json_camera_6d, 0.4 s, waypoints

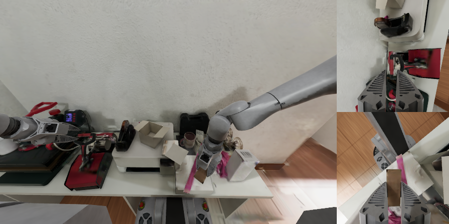R 190 320 555, -2 85 52, -77 -35 54, 48. L -494 118 541, -4 30 95, 5 95 -30, 36. Base. Camera 703, -1 -84 -54
{"right": {"position": [0.190, 0.320, 0.555], "rotation": [-0.642, 0.386, -0.662, -0.766, -0.351, 0.538], "gripper": 0.048}, "left": {"position": [-0.494, 0.118, 0.541], "rotation": [0.998, -0.037, 0.051, 0.051, 0.954, -0.296], "gripper": 0.036}, "base": [0.000, 0.000, 0.000]}

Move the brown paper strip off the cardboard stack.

{"right": {"position": [0.196, 0.344, 0.565], "rotation": [-0.643, 0.387, -0.661, -0.765, -0.348, 0.541], "gripper": 0.045}, "left": {"position": [-0.492, 0.120, 0.541], "rotation": [0.998, -0.042, 0.043, 0.052, 0.955, -0.293], "gripper": 0.037}, "base": [0.000, 0.000, 0.000]}
